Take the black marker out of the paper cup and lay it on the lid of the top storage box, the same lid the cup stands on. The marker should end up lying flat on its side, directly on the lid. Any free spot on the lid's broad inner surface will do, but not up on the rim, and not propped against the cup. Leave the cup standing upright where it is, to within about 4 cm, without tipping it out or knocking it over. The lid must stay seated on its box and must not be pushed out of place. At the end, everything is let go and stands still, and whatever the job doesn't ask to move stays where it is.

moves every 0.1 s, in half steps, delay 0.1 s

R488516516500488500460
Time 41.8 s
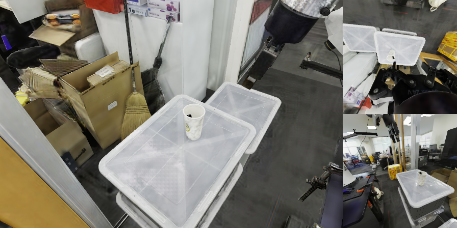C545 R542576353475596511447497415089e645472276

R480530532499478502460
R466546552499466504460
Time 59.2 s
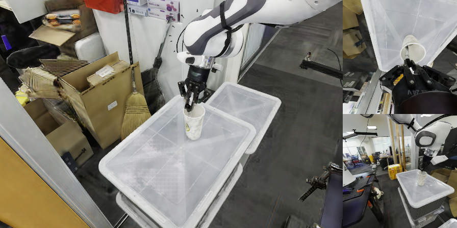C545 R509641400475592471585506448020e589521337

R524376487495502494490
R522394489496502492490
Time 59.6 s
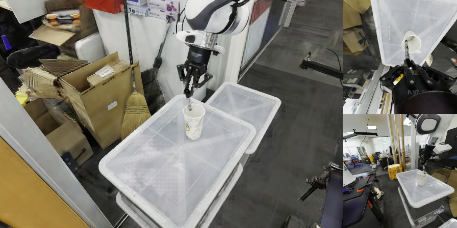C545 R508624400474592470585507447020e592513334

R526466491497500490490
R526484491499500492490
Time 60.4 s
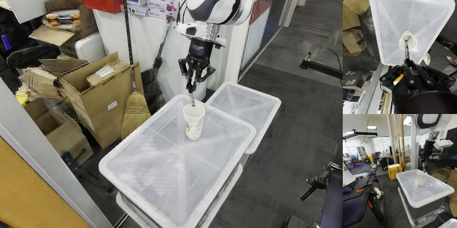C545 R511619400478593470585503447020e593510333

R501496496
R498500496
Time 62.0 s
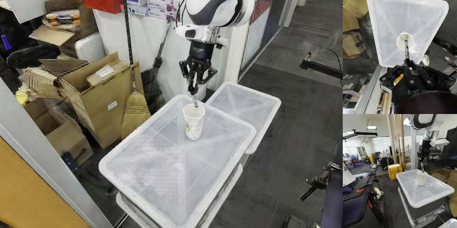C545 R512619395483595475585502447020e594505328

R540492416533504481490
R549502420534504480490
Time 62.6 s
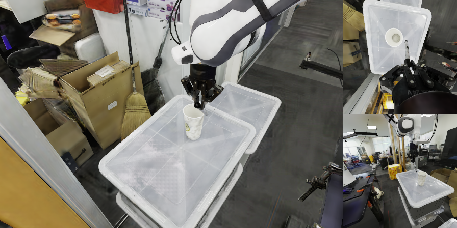C545 R518621377499600497585499447020e593493312

R526550460530504485490
R521560471533504484490
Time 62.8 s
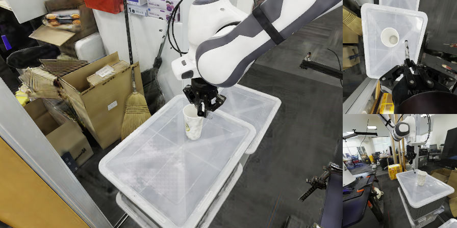C545 R520625372504600505585499447020e592492308

R517554483531504487490
R510568490532504486490
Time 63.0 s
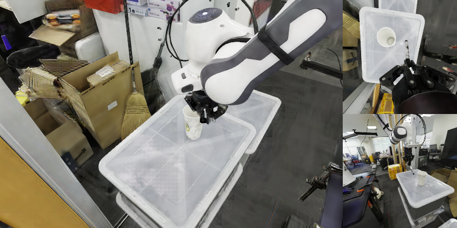C545 R522629369509599512584499447020e590492305

R504580498534504483490
R499574504530502485490
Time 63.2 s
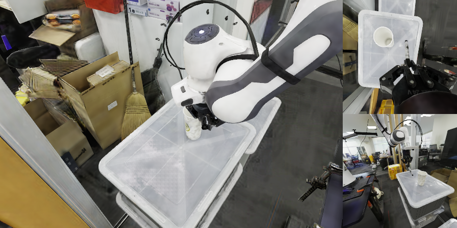C545 R523634366514597518584498446020e586494302

R494584508533502484490
R490588515536502484490
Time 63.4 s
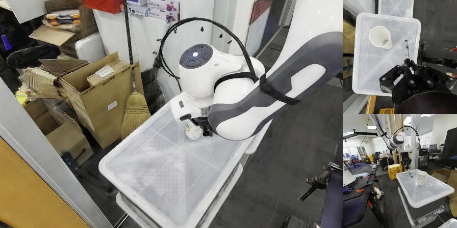C545 R525640364519595525584498445020e582497299

R487576522535502485490
R481580523536500484490
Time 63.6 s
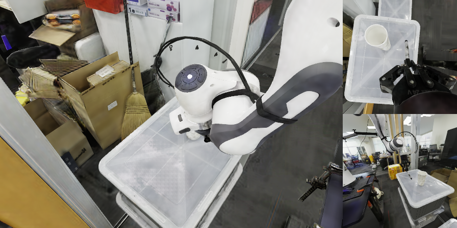C545 R526646363524592531583497444020e577501296

R479584527537500482490
R479574529535500485490
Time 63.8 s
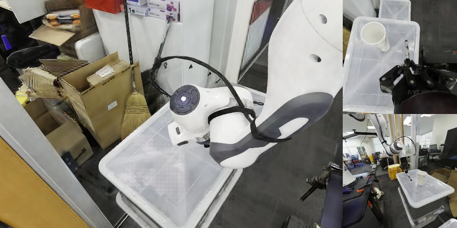C545 R526652363528589537583497444020e571507293

R481578531537500482490
R481580531539500479490
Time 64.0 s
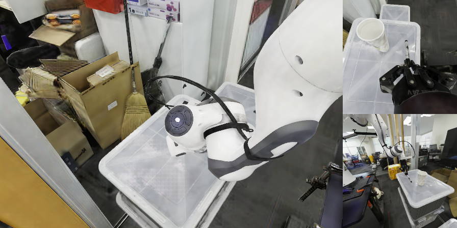C545 R526658363532585543583498444020e567513290

R478570531537500482490
R477566530534498483490
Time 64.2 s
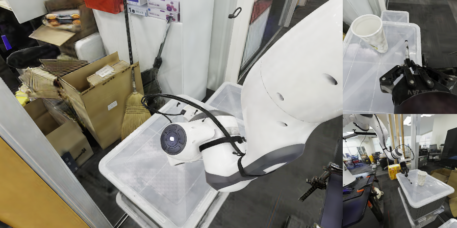C545 R527664363536579548582497443020e563520287

R477558530532498486490
R477548530529498486490
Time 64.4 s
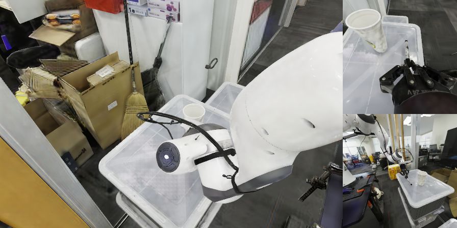C545 R527669363540575553582497443020e559528284

R475532529523498492490
R474526526518498495490
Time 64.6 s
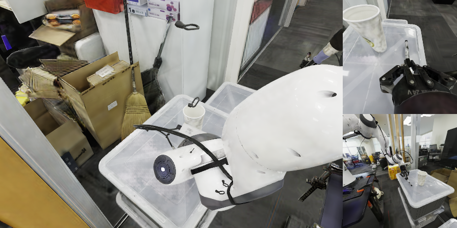C545 R527673363543570557582497442020e558534282

R476520524514498498490
R479516522513498499490
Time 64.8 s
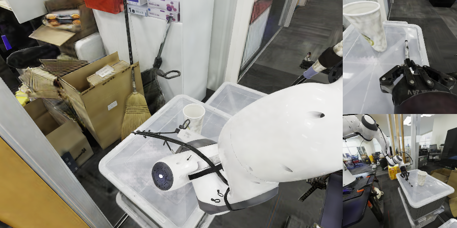C545 R526676364544568559582497442020e557538282

R482514519510498500490
R483510517510498500490
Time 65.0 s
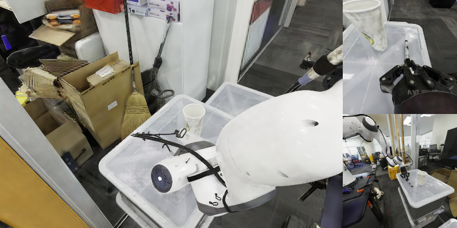C545 R526677364544567559582498442020e556540282

R483510517510498500490
R484512516507498500490
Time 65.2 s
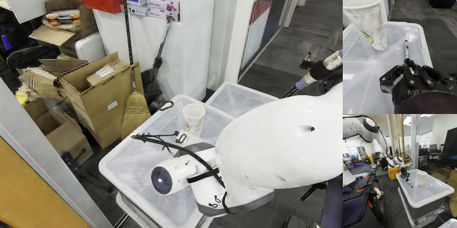C545 R526679365544567560582498442020e556541282

R484512516507498500490
R485510514507498500490
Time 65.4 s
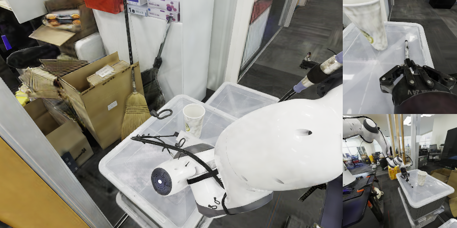C545 R526680365544567560582498443020e556542282

R484506513507498500490
R484502513506498502490
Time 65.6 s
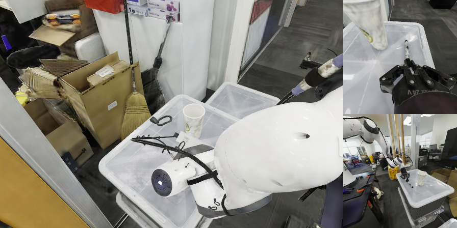C545 R526681365544566561582498443020e556543282

R484498513506500502490
R486496512506500502490
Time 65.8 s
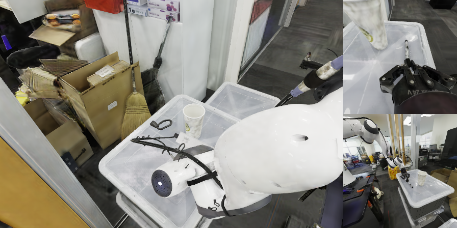C545 R526681365544566561582498443020e556544282

R486496512
R489498512
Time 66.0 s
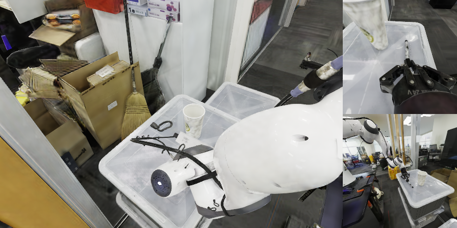C545 R525681365544566561582499443020e556544282

R493500507
R495500504
